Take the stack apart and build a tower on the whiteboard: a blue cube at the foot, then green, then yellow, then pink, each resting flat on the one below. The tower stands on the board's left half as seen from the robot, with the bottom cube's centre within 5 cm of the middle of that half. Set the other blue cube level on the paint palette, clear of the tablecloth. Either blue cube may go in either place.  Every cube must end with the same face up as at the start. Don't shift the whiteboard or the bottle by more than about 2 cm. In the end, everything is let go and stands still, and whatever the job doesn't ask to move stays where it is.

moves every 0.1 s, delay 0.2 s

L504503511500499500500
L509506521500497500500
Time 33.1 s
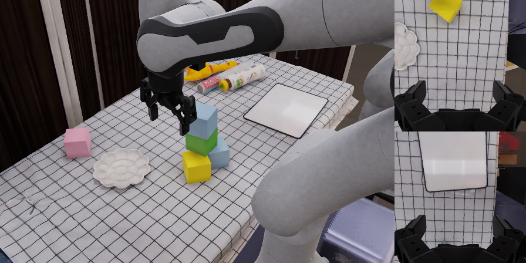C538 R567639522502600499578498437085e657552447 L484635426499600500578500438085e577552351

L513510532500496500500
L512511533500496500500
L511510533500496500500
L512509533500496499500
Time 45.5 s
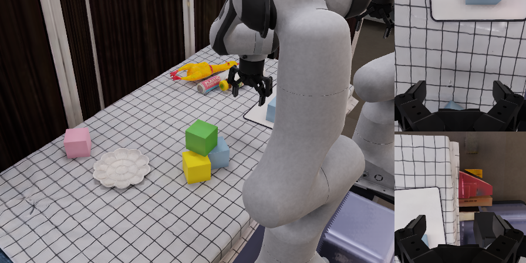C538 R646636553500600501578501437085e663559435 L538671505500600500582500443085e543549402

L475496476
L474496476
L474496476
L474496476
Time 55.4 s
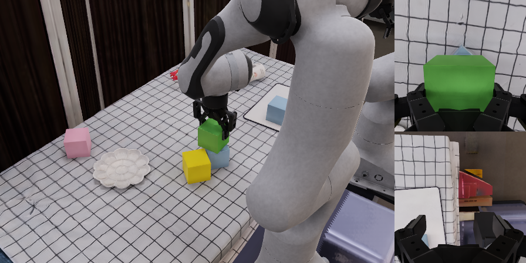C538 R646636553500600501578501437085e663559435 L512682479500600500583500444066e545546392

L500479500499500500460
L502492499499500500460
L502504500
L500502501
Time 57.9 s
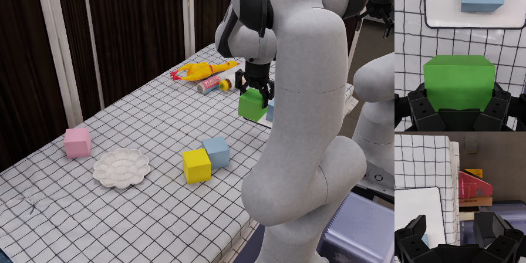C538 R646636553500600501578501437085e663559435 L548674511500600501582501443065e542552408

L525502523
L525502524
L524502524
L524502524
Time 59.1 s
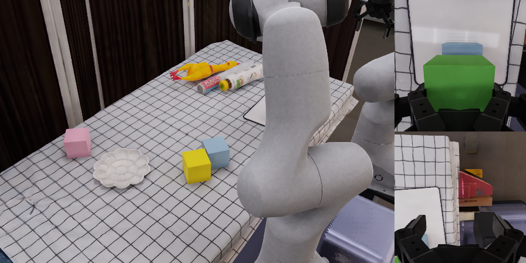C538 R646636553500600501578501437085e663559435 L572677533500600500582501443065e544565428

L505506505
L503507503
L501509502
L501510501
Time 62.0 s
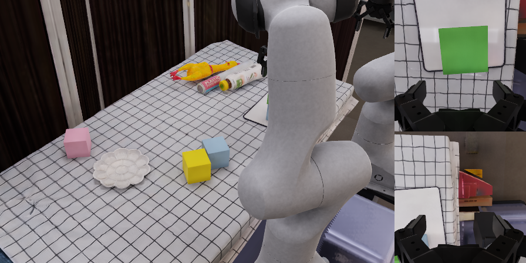C538 R646636553500600501578501437085e663559435 L563665526500600500577500436085e544557417

L476506474501506500500
L477507474500506499500
L477507474500506500500
L477506475500506499500
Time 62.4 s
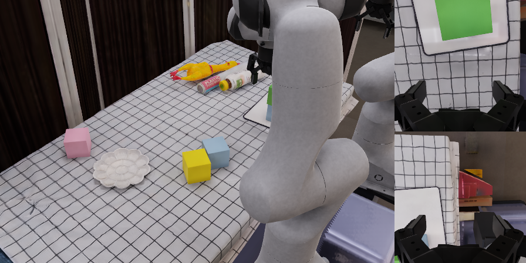C538 R646636553500600501578501437085e663559435 L553668516500600500570500429085e543552409

L476506474500506500500
L476506474500506500500
L476506474501506500500
L477507474501506499500
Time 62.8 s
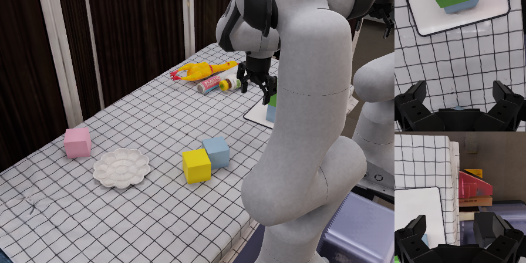C538 R646636553500600501578501437085e663559435 L543670506500600500564500423085e544550403

L476507474500506500500
L476507475500506500500
L477506475500506500500
L476506474501506500500
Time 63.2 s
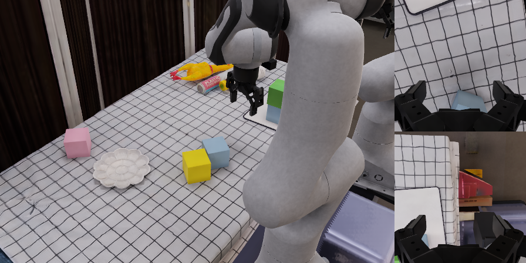C538 R646636553500600501578501437085e663559435 L534673496500600500556500417085e546547397

L476507474500506500500
L476507475500505500500
L476507475500505499500
L476506475501506500500
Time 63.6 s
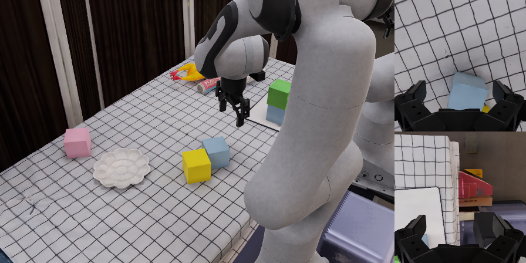C538 R646636553500600501578501437085e663559435 L524676487500600500549500413085e547546392

L477507474500506500500
L477506475500506500500
L476507475500506500500
L476507475501506500500
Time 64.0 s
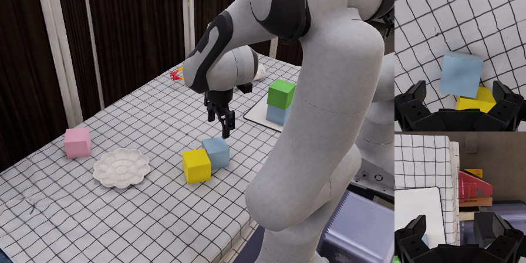C538 R646636553500600501578501437085e663559435 L514679477500600500541500409085e547546389

L487505484500504500500
L489505487500503500500
L489505488500504500500
L485507484500503500500
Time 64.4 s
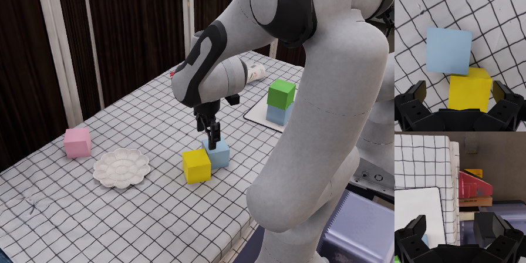C538 R646636553500600501578501437085e663559435 L507681470500600500534500406085e546545388

L488507487500503500500
L494507493500504500500
L495507494500503500500
L494506493
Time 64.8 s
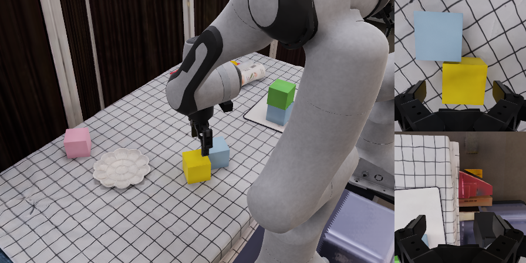C538 R646636553500600501578501437085e663559435 L502683466500600500529500404085e545545387

L496503495500501500500
L499504497
L499506497
L498509497
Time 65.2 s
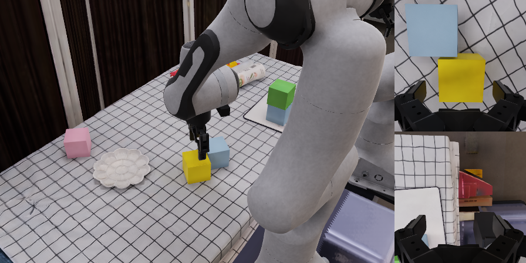C538 R646636553500600501578501437085e663559435 L501685464500600500528500404085e543546388

L497507497
L498504498
L499501498
hold
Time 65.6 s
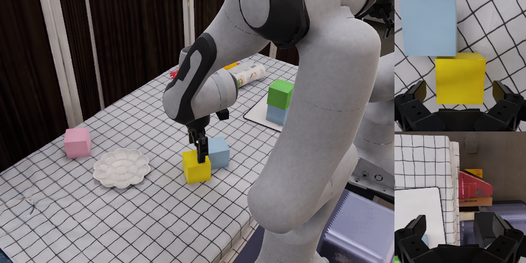C538 R646636553500600501578501437085e663559435 L500688463500600500528500404085e541546390

hold
L500512498
L500524498
L500529499
L499523500
L498514501
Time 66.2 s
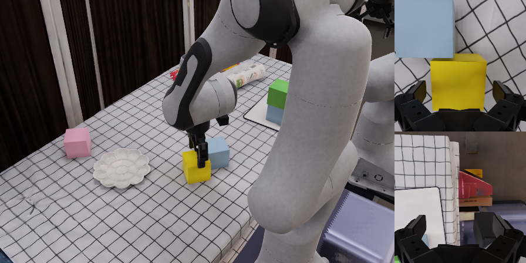C538 R646636553500600501578501437085e663559435 L500695463501600500527500404085e538548394

L499512500
L500509500500500500460
L500504500500500500460
L500500501500500500460
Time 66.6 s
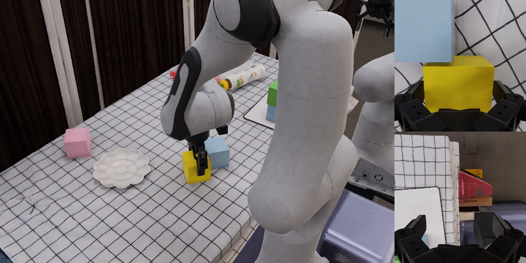C538 R646636553500600501578501437085e663559435 L500700463500600500527500404082e533550398

L500500500500500500460
L501483500500500500460
L501465499500500500460
L501450498499500500460
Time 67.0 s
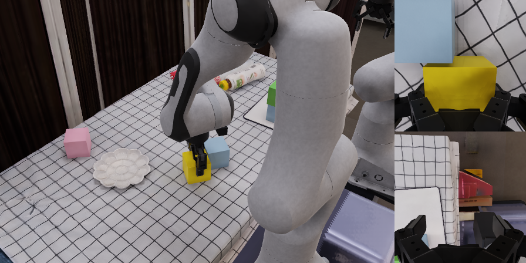C538 R646636553500600501578501437085e663559435 L500699463500600501527501404064e535549396

L502452497499500500460
L502476498
L502494499
L502504499
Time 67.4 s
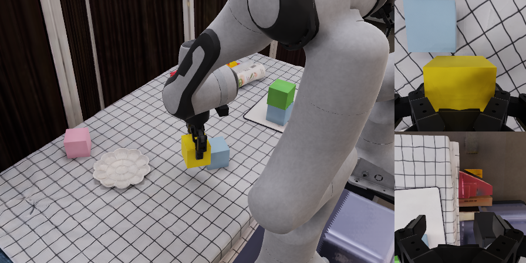C538 R646636553500600501578501437085e663559435 L499681463499600500527501404064e545545387

L500502500
hold
hold
hold
